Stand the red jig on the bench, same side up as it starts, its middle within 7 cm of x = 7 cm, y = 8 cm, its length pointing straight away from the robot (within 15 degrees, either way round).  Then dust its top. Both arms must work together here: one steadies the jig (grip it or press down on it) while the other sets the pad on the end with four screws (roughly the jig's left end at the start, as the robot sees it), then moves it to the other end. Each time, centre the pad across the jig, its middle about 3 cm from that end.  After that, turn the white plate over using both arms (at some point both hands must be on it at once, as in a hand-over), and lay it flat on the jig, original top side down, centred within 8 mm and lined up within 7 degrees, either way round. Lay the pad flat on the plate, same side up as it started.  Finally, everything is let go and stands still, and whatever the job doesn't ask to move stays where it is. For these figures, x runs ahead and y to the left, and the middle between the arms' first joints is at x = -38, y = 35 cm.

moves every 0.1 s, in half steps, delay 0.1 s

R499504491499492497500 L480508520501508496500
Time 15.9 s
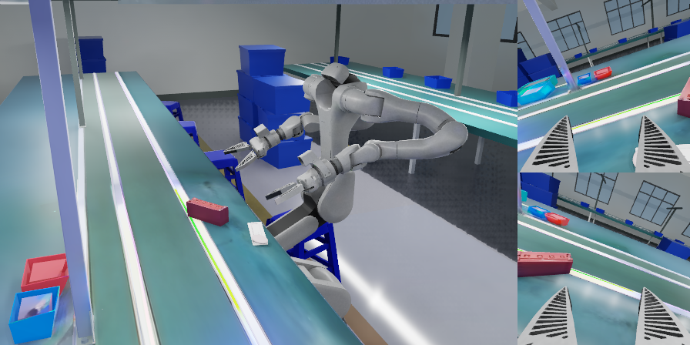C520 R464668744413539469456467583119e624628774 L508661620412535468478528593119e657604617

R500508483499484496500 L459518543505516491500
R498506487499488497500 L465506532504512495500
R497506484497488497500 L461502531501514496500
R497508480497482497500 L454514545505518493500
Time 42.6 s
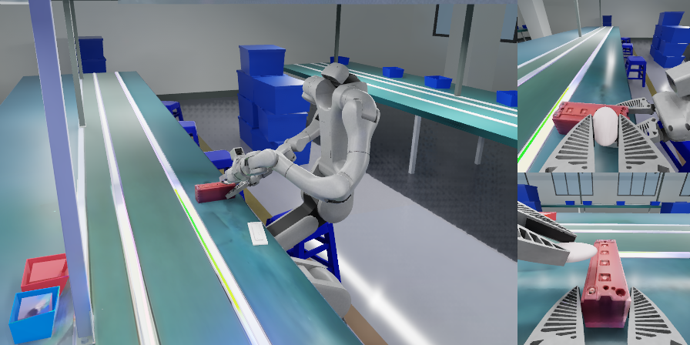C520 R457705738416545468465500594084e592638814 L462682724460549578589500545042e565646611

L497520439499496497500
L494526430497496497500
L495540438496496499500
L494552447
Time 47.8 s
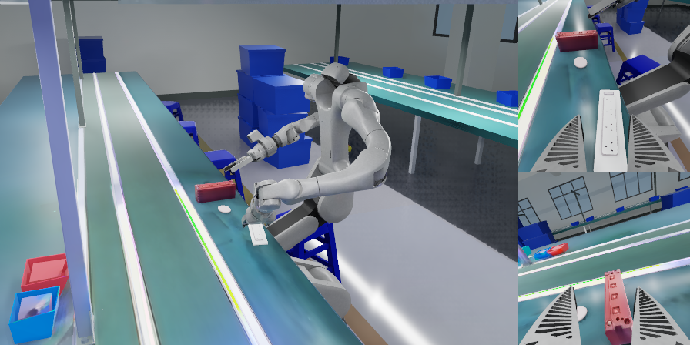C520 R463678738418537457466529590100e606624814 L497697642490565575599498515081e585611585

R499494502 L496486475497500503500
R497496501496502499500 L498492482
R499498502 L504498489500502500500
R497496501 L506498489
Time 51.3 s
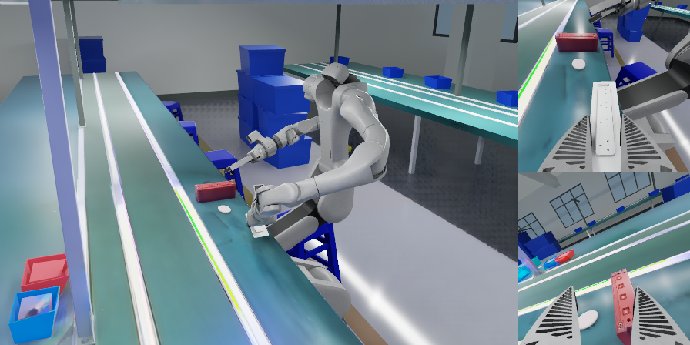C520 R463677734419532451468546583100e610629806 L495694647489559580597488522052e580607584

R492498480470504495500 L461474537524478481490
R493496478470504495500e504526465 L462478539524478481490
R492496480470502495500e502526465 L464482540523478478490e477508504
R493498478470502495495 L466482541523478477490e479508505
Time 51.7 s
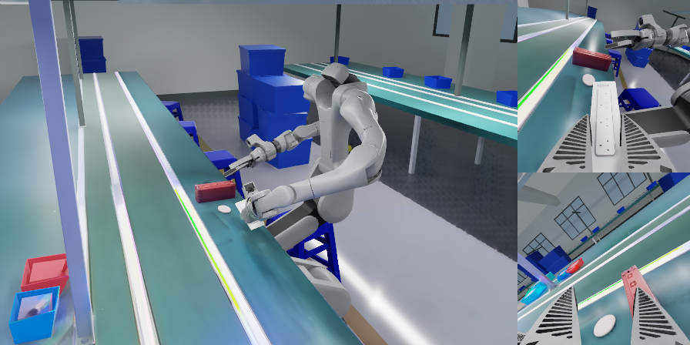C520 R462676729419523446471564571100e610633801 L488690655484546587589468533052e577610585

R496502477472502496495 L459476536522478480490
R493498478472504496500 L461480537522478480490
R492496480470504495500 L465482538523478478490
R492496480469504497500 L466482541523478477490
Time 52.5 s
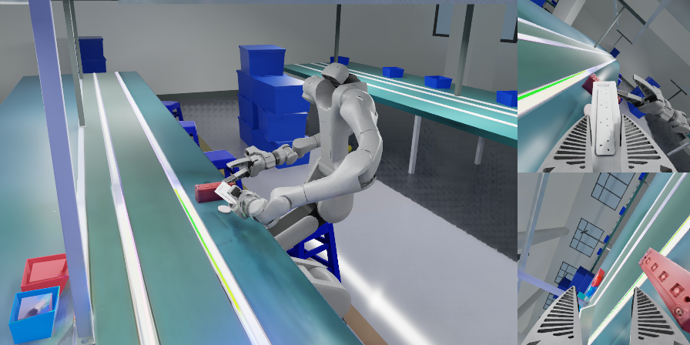C520 R461676718419505442478590538095e608642790 L473681670464521591560431540052e574616588

R493498478470502495500 L471484545523480478490
R493500478470502495495 L472484543525480479490
R494500475470502495495 L472484543525480477490
R494500476470502495500 L471484545523480477490
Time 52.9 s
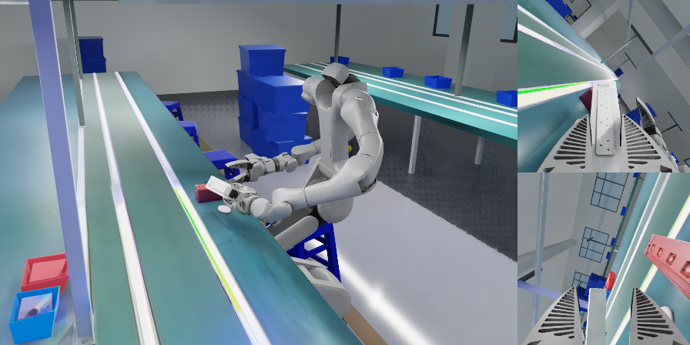C520 R461676714418496442480596521091e607645785 L466677678454513588545418535052e575620589

R494500476470502495500 L471484545523480478490
R495500479474502495500 L474484542521482482490
R494500481478502496500 L477486534518484485490
R495500485480502497500 L480486527515486488490
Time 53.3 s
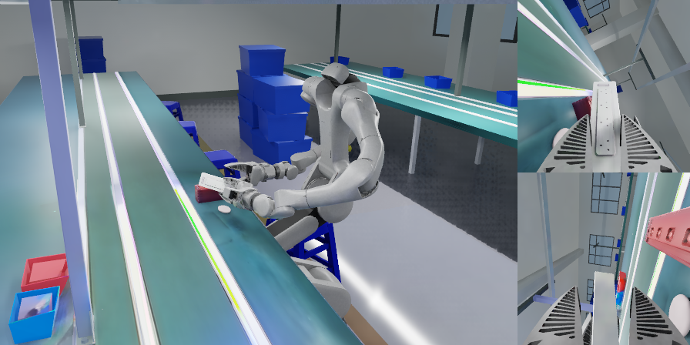C520 R460676709417487445484599500090e605649779 L460674686443506582525407525052e577626591

R496500492488500498500 L488492515509492493490e511520510
R498500493492500497500 L490492511506494494490e509520510
R499500491490500498500 L492496516509494493490
R499500491490500498500 L494496517508494495490
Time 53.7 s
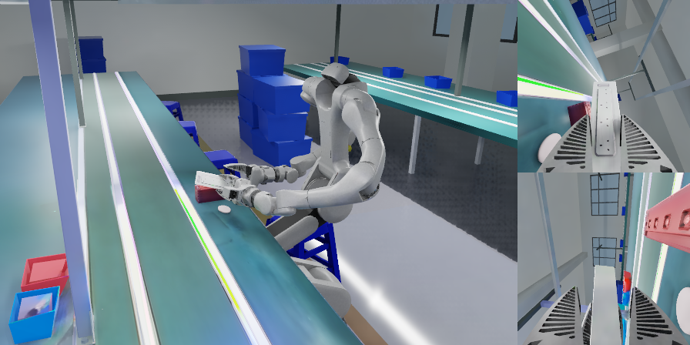C520 R460676707417483446485599493090e604650776 L458673689438505579519404520052e579629593

R498500493492502497500 L490494509506494496490
R498500495492502497500 L491492507506496496490
R497500497492500499500 L491492507503496497490
R497500497494500500500 L490492505503496497490
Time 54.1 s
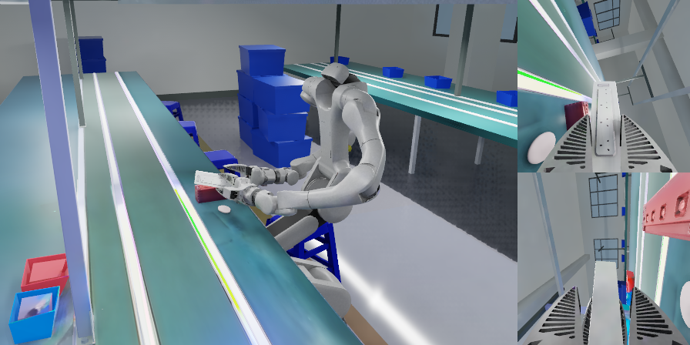C520 R459676706417482448486598488090e603651775 L456673691436504577515403517052e579631594

R498500493494500498500 L490490505505496498490
R499500496494500498500 L492492504503496497490
L495494502
L496496499
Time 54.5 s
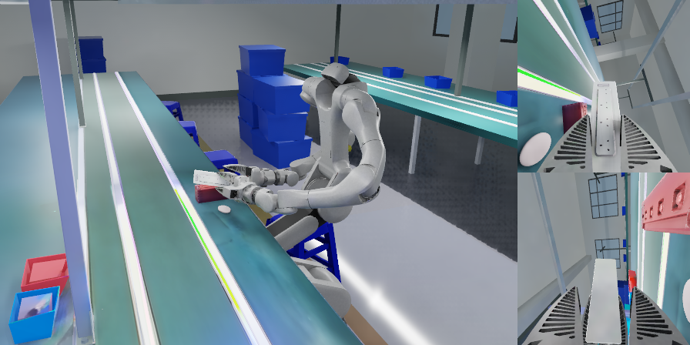C520 R459676705417481448486598486090e603651774 L456672693435504576512402515052e580632594

L495498496
L495498496
L497496497
L497498497
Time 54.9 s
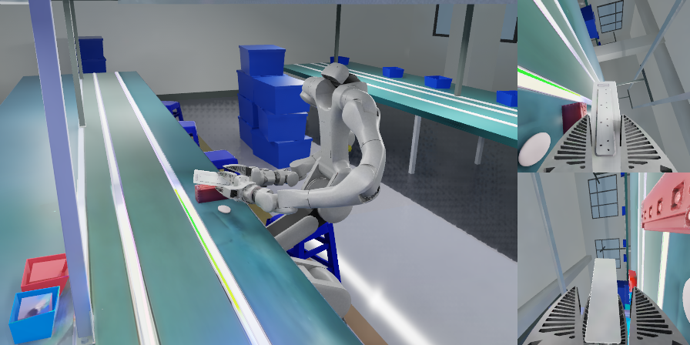C520 R459676705417481448487598485090e602652774 L455672693435504576512402515052e580632594

hold
hold
R479494488498500499495
R460490477499500497495
R455488473
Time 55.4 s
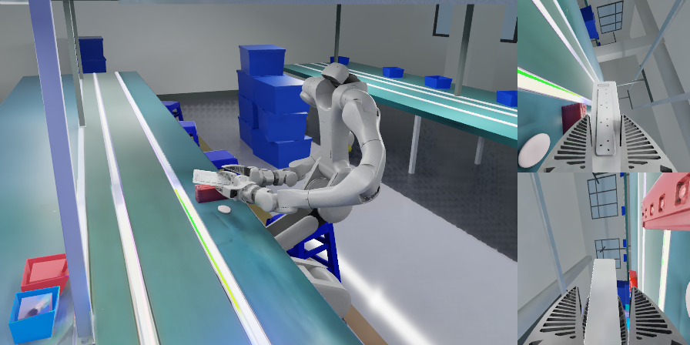C520 R456675703416481448488598484084e600653772 L455672692435504576512402515052e580632594

R458484474
R468488482
R477494487
R486498493501502498492
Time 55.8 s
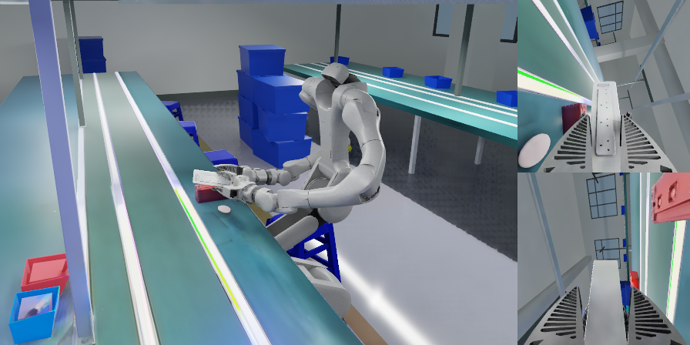C520 R449673698417481448488598484084e596656770 L455672692434504575512402515052e580632594

R489500496501502498492
R492500499500500500460
R495500502500500500460
R499500504500500500460
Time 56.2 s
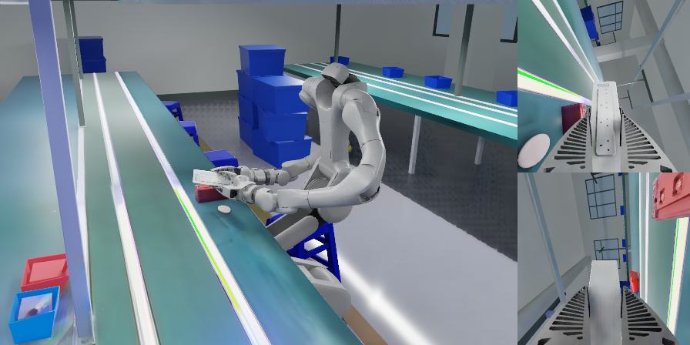C520 R448673697416482448489598484056e595657769 L455671692434504575512402515052e580632594

R499500504502500501460
R499500504502500501460
hold
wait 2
L500500500500500500533
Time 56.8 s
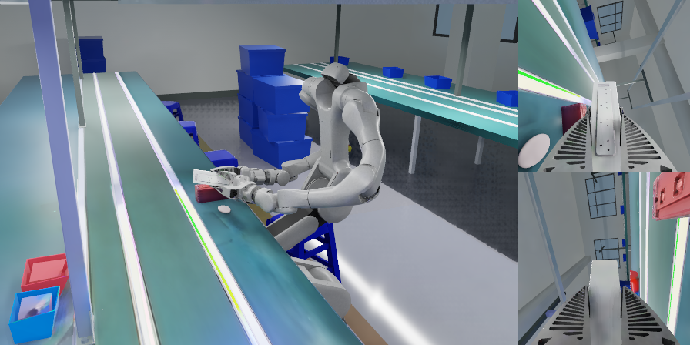C520 R448673697417482448488598484056e595657769 L455671692434504575512402515052e580632594

L500500500500500500533
R501504520510500502490 L514500486494504506529
R506510536521498501490 L528498470486508510506
R511516546530494500490 L534502466479512511500
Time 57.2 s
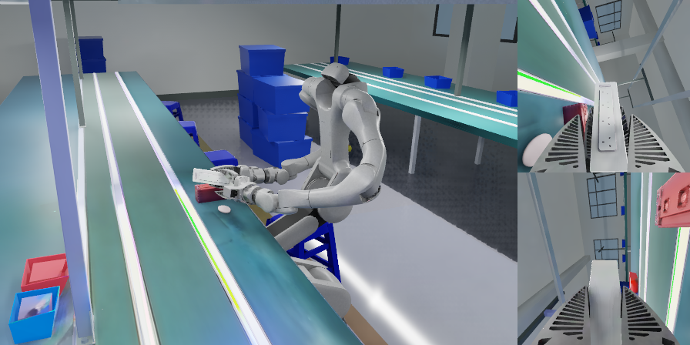C520 R447673702416484447487599491056e595656773 L457672689436505577516403519083e580629593

R513518547536492500490 L532504471473514516500
R511516534538492501490 L520508486473516516500
R509514522538492501490 L511512500475516516500
R507512515538492501490 L506516506475516516500
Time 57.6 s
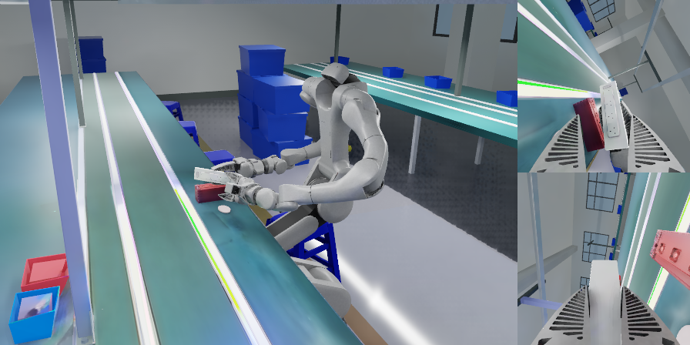C520 R448675712419498442486598517056e596653784 L461674685443514581529411535083e581624590

R506512513538492501490 L505518510473516516500
R504512512538492501490 L502516511473516516500
R503512514538490501490 L505514515475516516500
R503512514537490503490e486494531 L507514515476518515500
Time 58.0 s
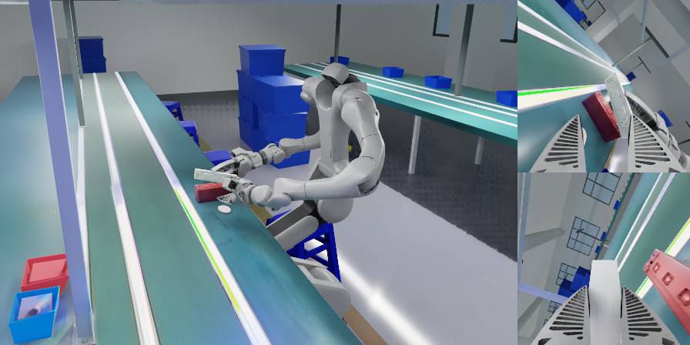C520 R447677716421512440484591539056e595651792 L462678687448523583541422547083e577622590

R504514512537492503490e486494527 L505516515476518515500
R504514512538494501490 L503514514475516516496e484500503
R503512514538492501490 L505516515475516516500
R502510513538492501490 L505516515476516515500
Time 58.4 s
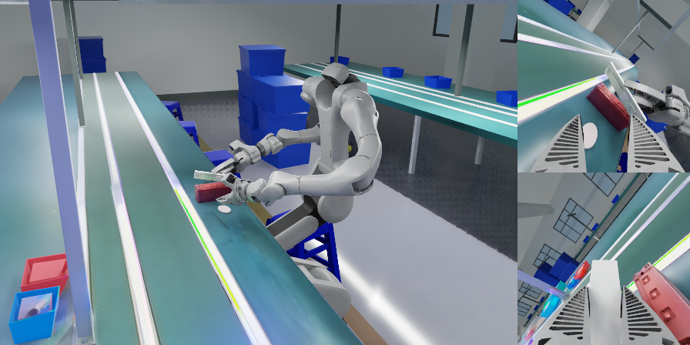C520 R446678720424528442479574564055e590650800 L462682689455535582556439556079e573621590

R501512515540492502490 L508516514474516514500
R499508515539492504490 L506516513473518516500
R499508515537492503490 L504518512473518516500
R499508515537492503490 L505516515475516516500
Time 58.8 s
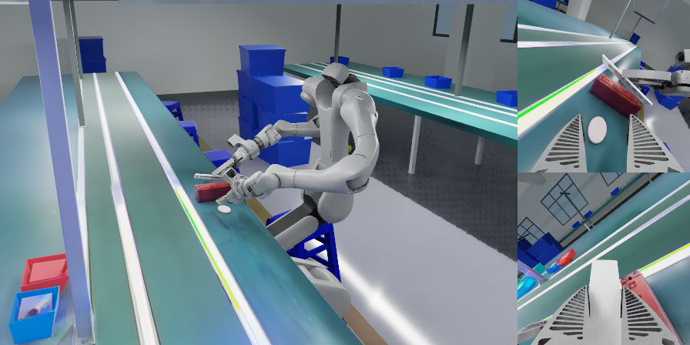C520 R446681725426543449475553581055e583649807 L463687691460546579568458560079e570619590

R497506514537492503490 L505516515475516516500
R497506514538492501490 L504518512474516514500
R497506514540492502490 L503516510474516514500
R495502513535492504490 L503516510476514515495
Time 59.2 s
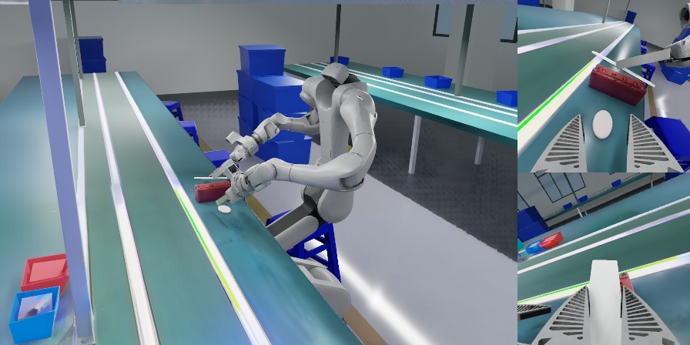C520 R445682729427555460471529591055e572648812 L463690693462556574578477558079e566618590

R497502509528492504490e449506505 L503514510479512511495
R499504508523494502490e458508499 L505510508484510509500
R499502502513496500490 L502504505492506505500
R499502502513496500490 L503508503492506505500
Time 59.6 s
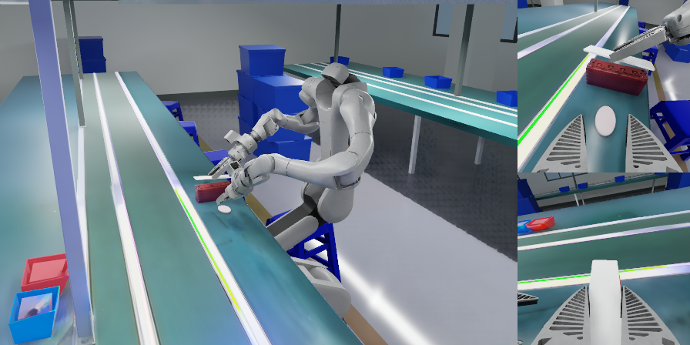C520 R445682732427559466468514594055e564649814 L464692694462561570583488555074e564617591

R501506504517496500490 L503512503487508506500
R498502506516496502490 L506510506487508506500
R496500505516496502490 L504508508486508508500e492506505
R501504503513496500490 L502508505490506505500
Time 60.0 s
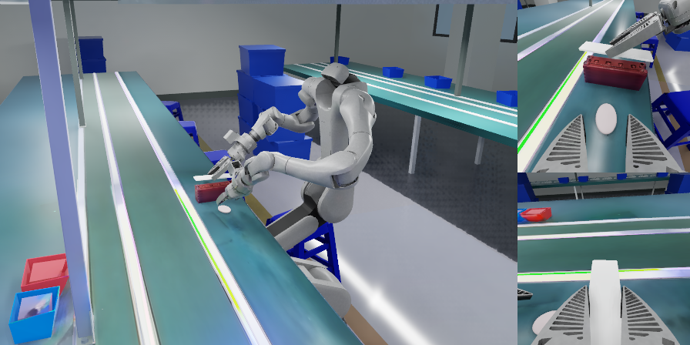C520 R445683733428563472466503594055e558649814 L464695694462565565586498551074e562617591

R497500501506498500490 L506504506
Re499508491 L506502502
Re503508491 L504502501
L504502501
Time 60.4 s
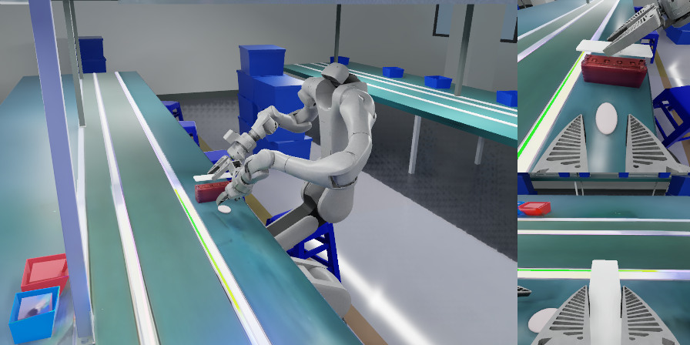C520 R444683733428564473465500594055e555649814 L464695695463566565586499551074e562618592

L504502499
L502502501
hold
hold
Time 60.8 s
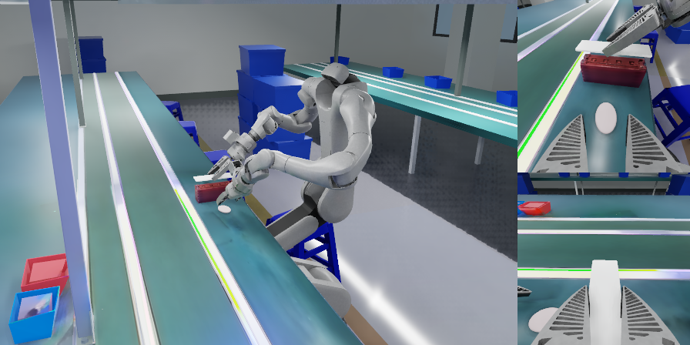C520 R444683733428564473465500594055e555649813 L464695695463566565587499550074e561618592

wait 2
R502514501500500500506 L493518512
R502524501 L489530524
R506528500 L488528527
R504522499 L489522524
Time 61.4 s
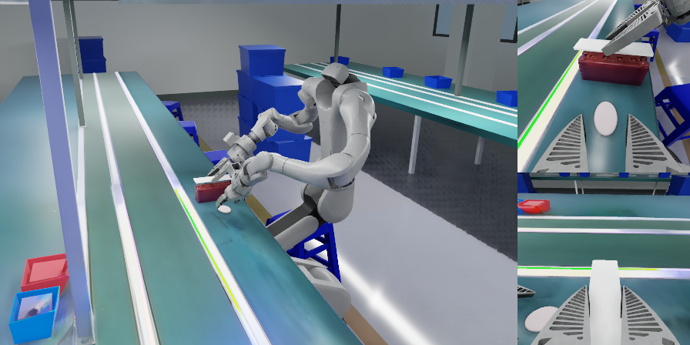C520 R444686734428564473465499594055e557650813 L463700698463567565587499550074e559620594

R504516499e517510489 L491518518
R503512499e516512485 L493514514
R505512498 L493512512
R503508499 L494510511
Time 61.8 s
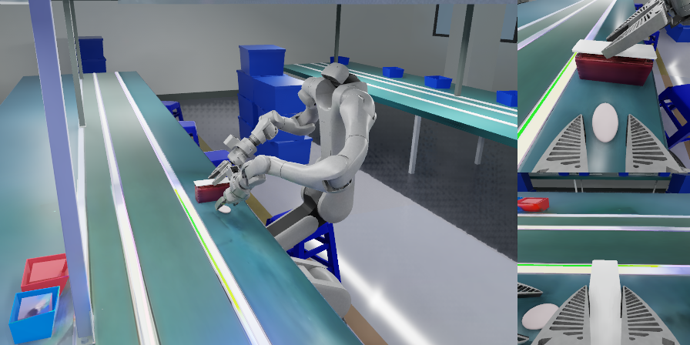C520 R444689734428564473465500594055e560651812 L462703701463567565587499550074e557623596

R503504499 L495506507
R503506499 L496504505502500501495
R503508499e512512485 L495506507499500502495
R503508499e515514482 L497508508500500500494
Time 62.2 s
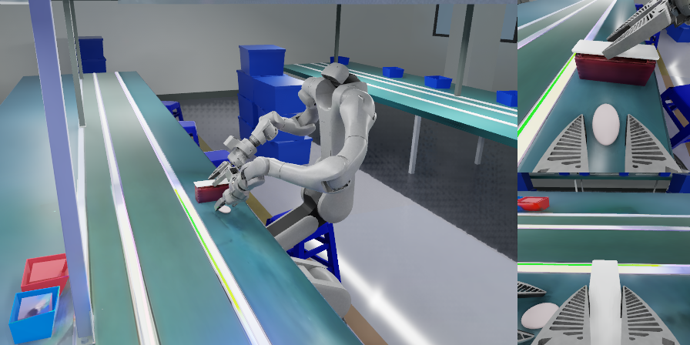C520 R444690734428564473465499594055e560651811 L461704702463567565587500550068e556624597

R503506497 L497508508
L499506504
R501500498498500499519 L501502504502500501492
R501500498498500499519 L499500502502500501495
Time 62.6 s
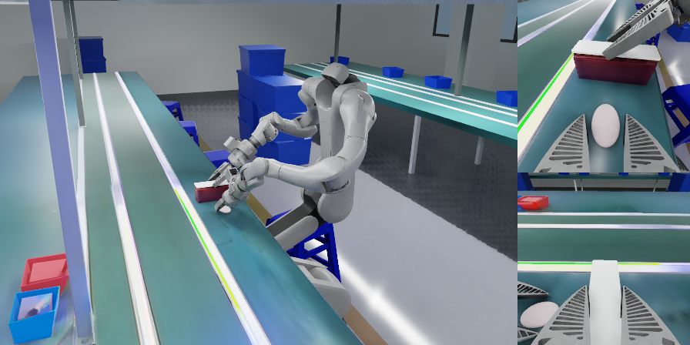C520 R445691734428564473465500594062e562653809 L460705703463567565587499550060e555624598

R500500500500500500512e509512482 L500500500500500500492
Re509514480 L500500500500500500492
R499496497 L500500500500500500492
L502500501500500500492
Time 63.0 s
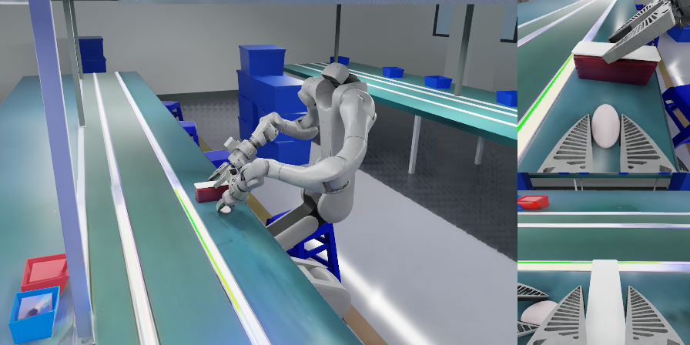C520 R445691734428564473465500594073e563654807 L460706703463566565587499550049e555624598

L502500501500500500492
L500500500500500500492
L500500500500500500492
L500500500500500500492
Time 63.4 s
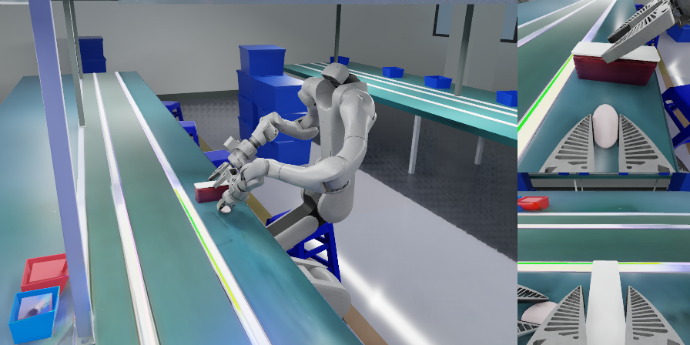C520 R445691733428564473465500594073e563654807 L460705703463566565587499550043e555624598

L500500500500500500495
L500500500500500500495
L500500500500500500506
R512478507 L499470504
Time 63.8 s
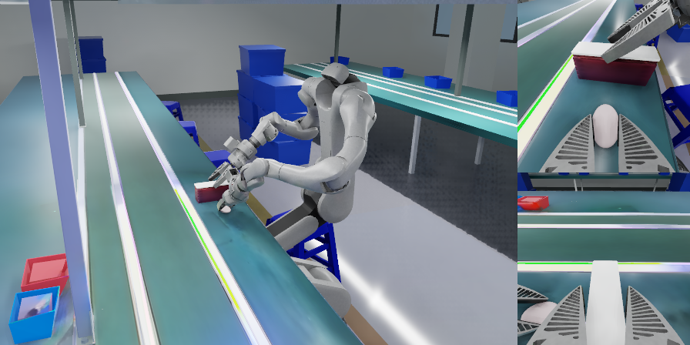C520 R445691733428564473465500594073e564654807 L460705703463566565587499550042e555624598

R526454511 L498438506
R549448524496494505500 L486404520
R560444539493490512500 L481392534499502502500
R571468534495490509500 L477414551499508502500
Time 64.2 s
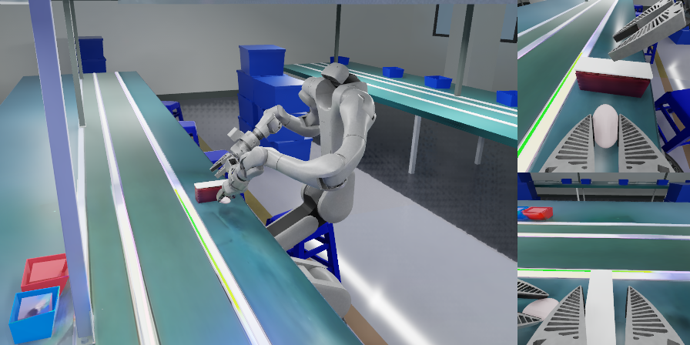C520 R450676739424557469462499592073e573648810 L459690707464567565587499550042e552621598

R566482530496490505500 L474444559501508503500
R557480531494492506500 L477456564502508501500e448500538
R542494520495496502500 L488472545500506500500
R542488524497496503500 L482482544500504500500
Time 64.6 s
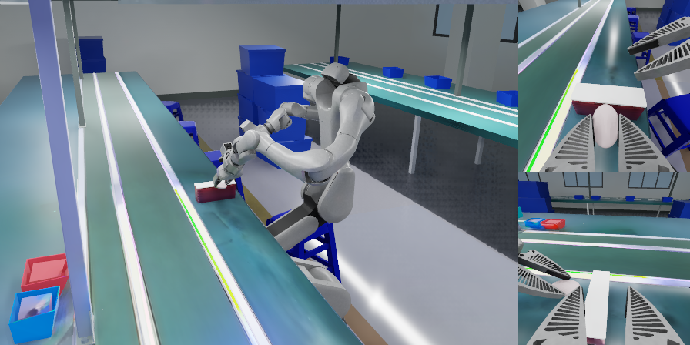C520 R459671744423552463456500590073e597631815 L455682717467566567589499545042e543619604

R541468532495492509500e598404487 L476494553500504500500
R549474535494494506500 L477496558
R531490526 L485494535
R513502516e527494474 L488502527
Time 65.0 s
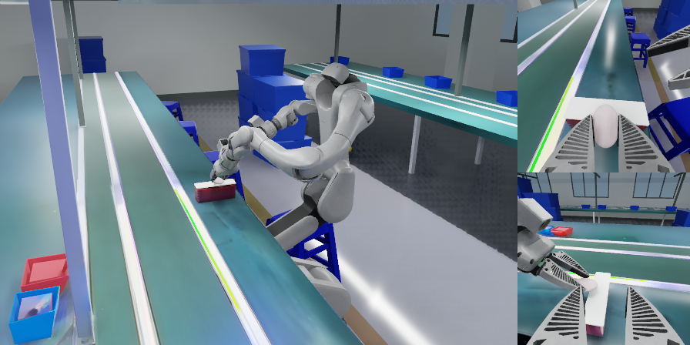C520 R466665750422546458453500588073e611619812 L452681726468566568590499543042e536619610

R503502503e514518473 L486510527
L487510529
L487506525
L490502522
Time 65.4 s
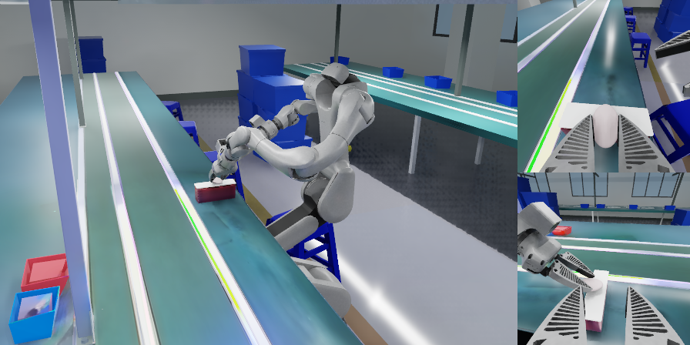C520 R466665750422546458453500588073e614619809 L450683731468567567590499543042e534620613

Re508516477 L492500516
Re509520476 L491504512
L493506508
L495506507
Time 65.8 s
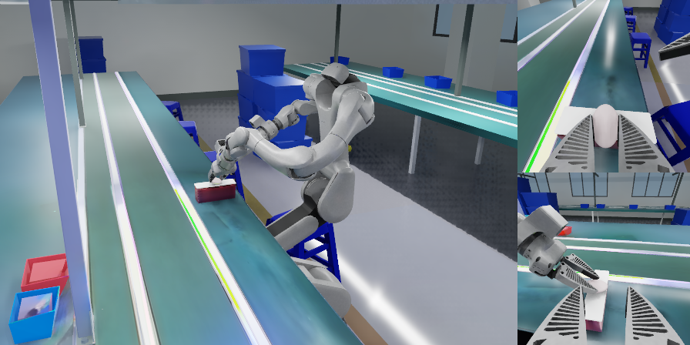C520 R466665750422546458453500588073e615621807 L449685733468567567590499543042e532621616

L496506505
Re505516481 L496508505
Re506516479 L496506505
L499502504502502501527
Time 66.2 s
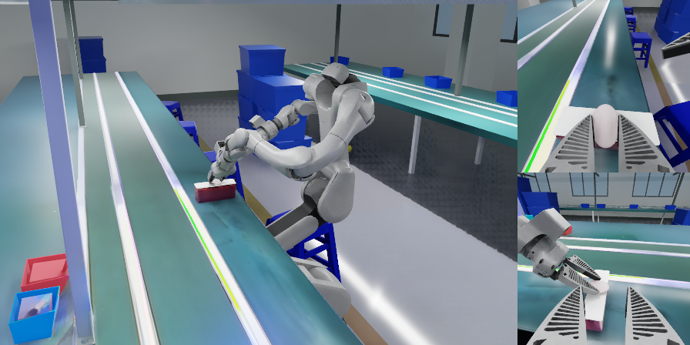C520 R466666750422546458453500588073e615622805 L448686734468567567590499543042e532621617

L499498502502502501527
L498498499500500500515
hold
hold
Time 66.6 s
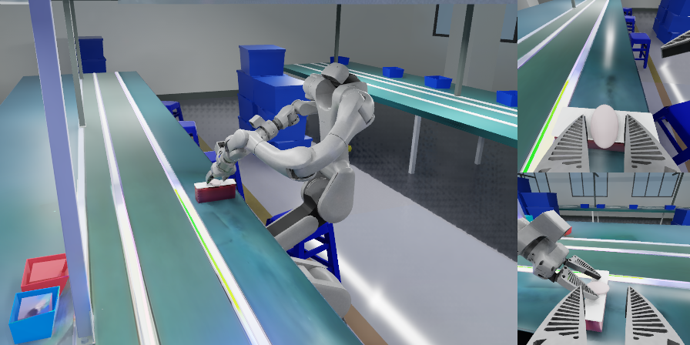C520 R466666750422546458453500588073e615623804 L449687734469566568590499543067e532621617

hold
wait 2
L504476489
L508452477
L522440457
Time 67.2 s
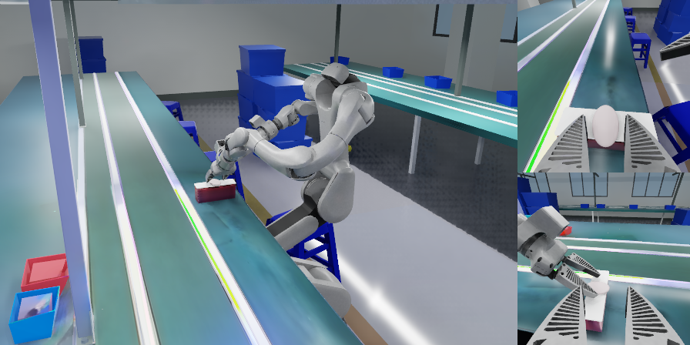C520 R466666750422546458453500588073e615623804 L449682732468566568590499543067e533620614

L533442438
L537444428
L537446426
L537446426
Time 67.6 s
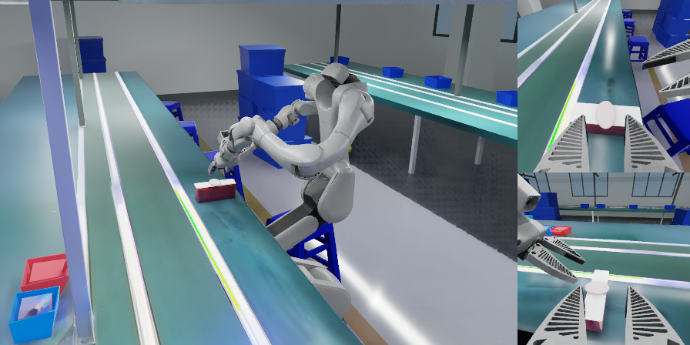C520 R466666750422546458453500588073e615623804 L455669719468566568590500543067e540615604

L539446427
L525470456
L510494484
L508500501
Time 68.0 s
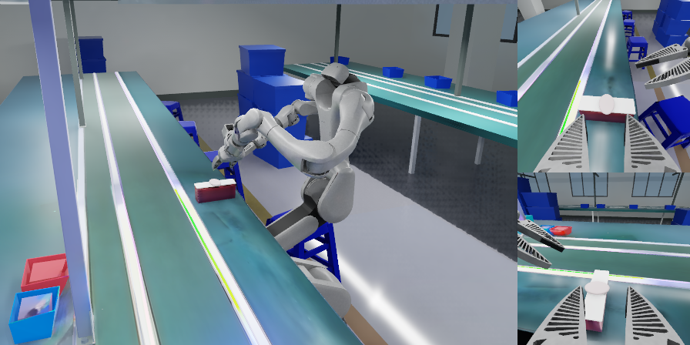C520 R466666750422546458453500588073e615623804 L459662710467566567590500544067e546610597

L508500503
L507500505
L505500504
L504500501
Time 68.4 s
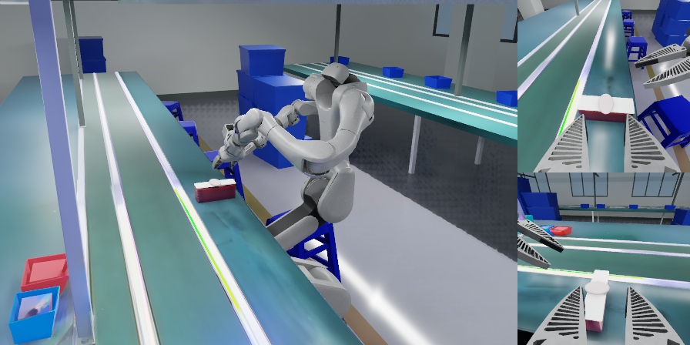C520 R466666750422546458453500588073e615623804 L459662710468566568590499543067e546610597

hold
hold
hold
hold
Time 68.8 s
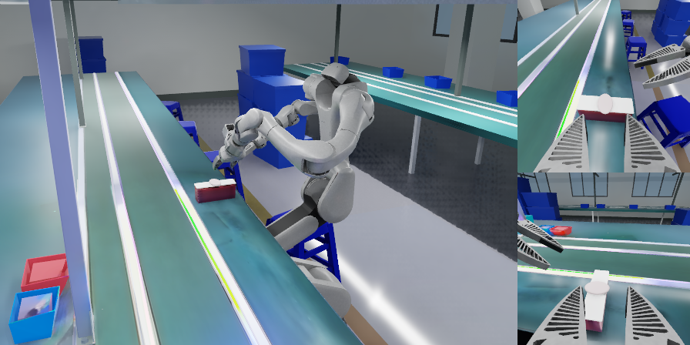C520 R466666750422546458453500588073e615623804 L460662710468566568590499543067e546610597

hold
hold
hold
hold
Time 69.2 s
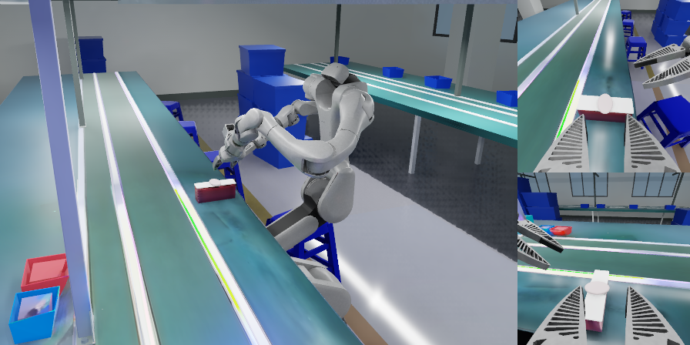C520 R466666750422546458453500588073e615623804 L460662710468566568590499543067e546610597

hold
hold
hold
hold
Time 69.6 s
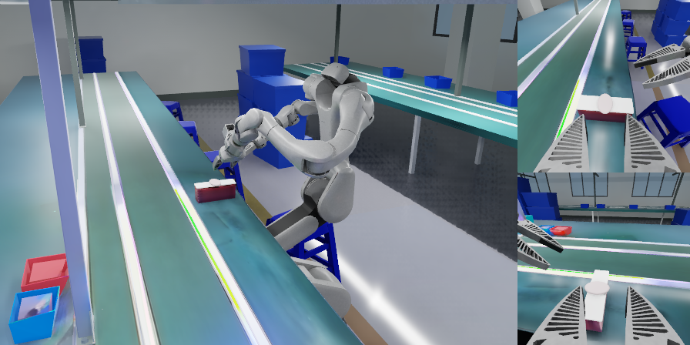C520 R466666750422546458453500588073e615623804 L460662710468566568590499543067e546610597

done
